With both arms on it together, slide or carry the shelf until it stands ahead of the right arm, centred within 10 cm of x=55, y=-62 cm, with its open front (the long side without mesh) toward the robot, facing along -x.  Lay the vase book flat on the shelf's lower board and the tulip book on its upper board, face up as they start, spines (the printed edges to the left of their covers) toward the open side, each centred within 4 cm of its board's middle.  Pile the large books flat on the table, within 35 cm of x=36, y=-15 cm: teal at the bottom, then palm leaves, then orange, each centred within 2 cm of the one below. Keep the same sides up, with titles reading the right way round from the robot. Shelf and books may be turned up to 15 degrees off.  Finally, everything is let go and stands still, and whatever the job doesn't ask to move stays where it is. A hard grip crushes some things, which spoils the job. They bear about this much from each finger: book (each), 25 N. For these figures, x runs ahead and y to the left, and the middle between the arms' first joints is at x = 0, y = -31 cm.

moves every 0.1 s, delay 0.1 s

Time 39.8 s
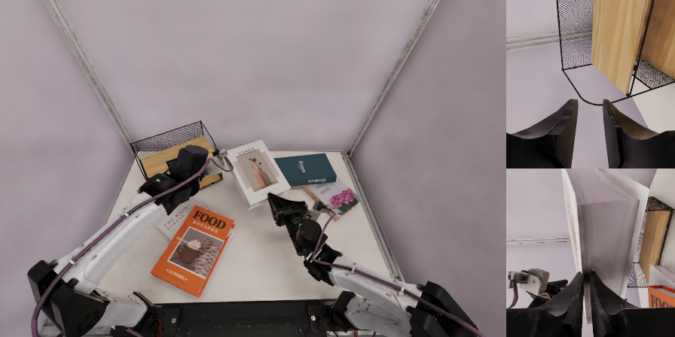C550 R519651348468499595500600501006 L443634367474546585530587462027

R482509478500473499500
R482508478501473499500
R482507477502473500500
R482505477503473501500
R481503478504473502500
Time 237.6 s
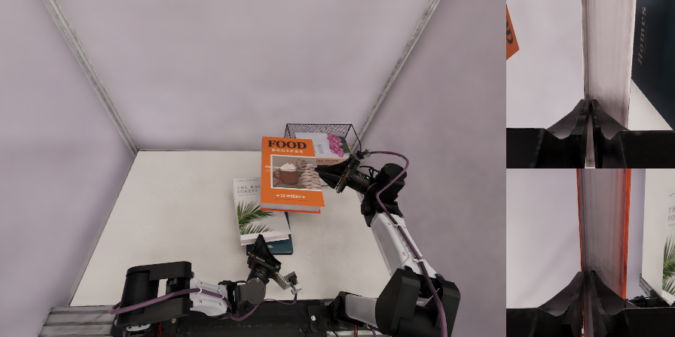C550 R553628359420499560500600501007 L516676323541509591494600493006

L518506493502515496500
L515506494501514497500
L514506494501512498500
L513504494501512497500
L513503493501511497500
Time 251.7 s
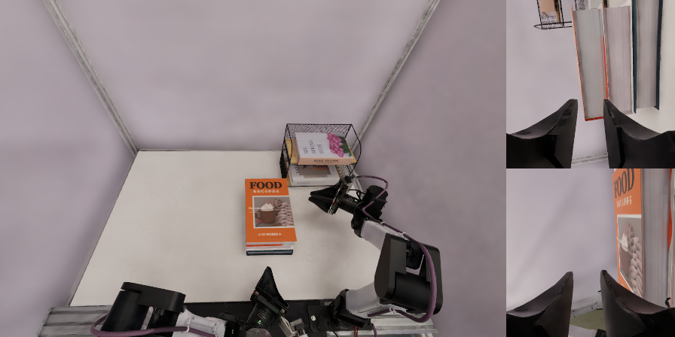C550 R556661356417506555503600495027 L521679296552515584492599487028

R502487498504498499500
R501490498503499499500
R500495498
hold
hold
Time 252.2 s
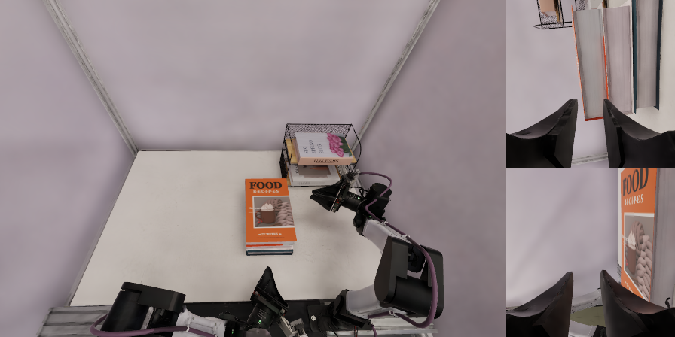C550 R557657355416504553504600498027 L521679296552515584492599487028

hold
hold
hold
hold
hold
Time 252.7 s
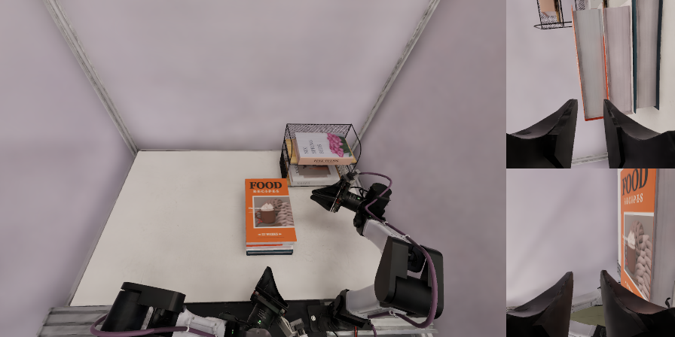C550 R557657355416504553504600498027 L521679296552515584492599487028

hold
hold
hold
hold
hold
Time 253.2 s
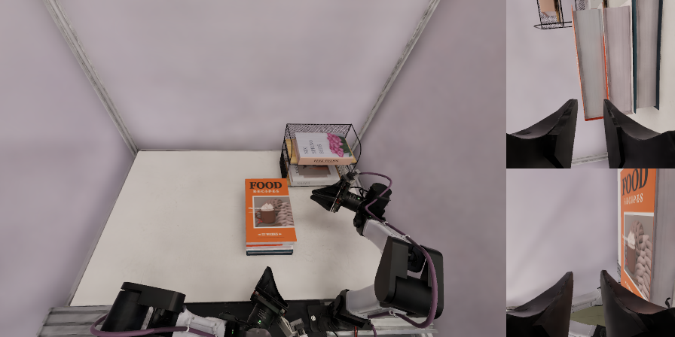C550 R557657355416504553504600498027 L521679296552515584492599487028

hold
hold
hold
hold
hold
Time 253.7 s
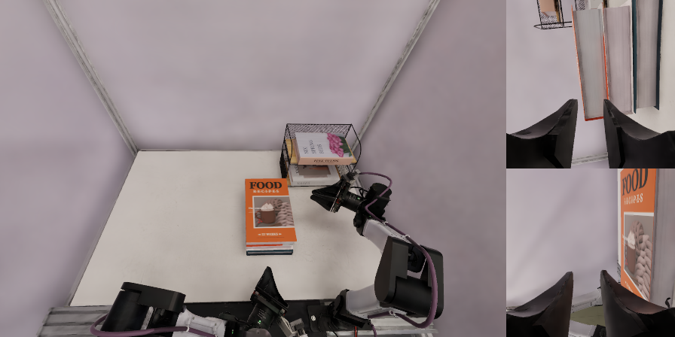C550 R557657355416504553504600498027 L521679296552515584492599487028

done
